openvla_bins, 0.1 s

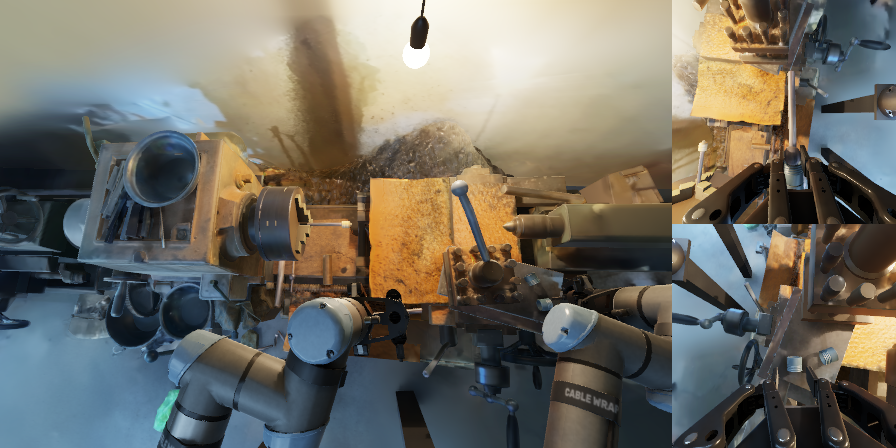R 519 195 748, -8 25 96, -14 -96 24, 43. L 63 193 686, 28 21 94, 9 97 -24, 25. Camera 1050, -13 -23 -97

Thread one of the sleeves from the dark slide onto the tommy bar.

128 128 128 128 128 128 126 144 134 117 129 129 132 1
